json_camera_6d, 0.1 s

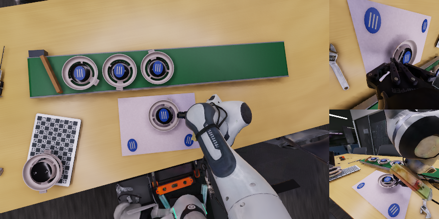R 70 29 865, -54 6 84, -84 -3 -54, 5. Camera 893, 9 -6 -99
{"arm": {"position": [0.070, 0.029, 0.865], "rotation": [0.004, 0.998, -0.063, -0.841, -0.031, -0.540], "gripper": 0.005}}

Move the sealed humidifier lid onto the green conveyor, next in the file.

{"arm": {"position": [0.071, 0.030, 0.856], "rotation": [0.004, 0.998, -0.064, -0.841, -0.031, -0.540], "gripper": 0.000}}
